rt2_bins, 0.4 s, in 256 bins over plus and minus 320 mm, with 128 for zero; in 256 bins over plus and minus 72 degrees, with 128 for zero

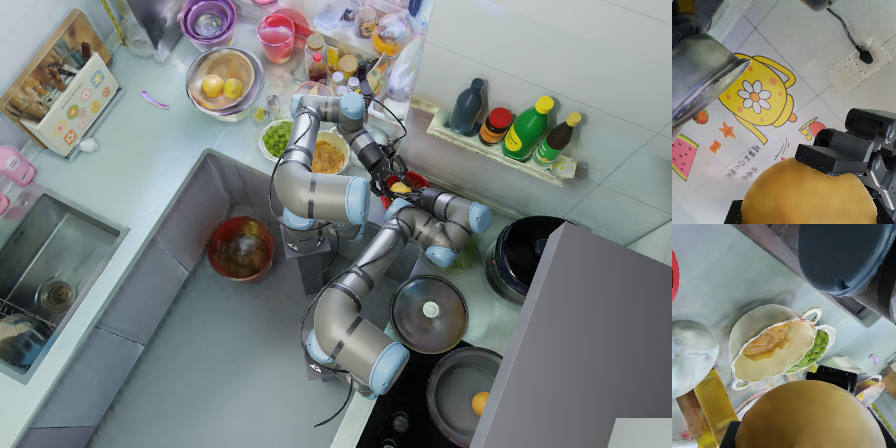R 304 175 324, -51 60 -61, -85 -22 48, 62. L 307 169 329, 39 -92 0, 68 29 67, 61. Camera -15 -418 1824, 7 33 -94, 98 -20 0

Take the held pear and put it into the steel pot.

0 128 128 128 127 128 128 195 128 128 128 128 128 128 0
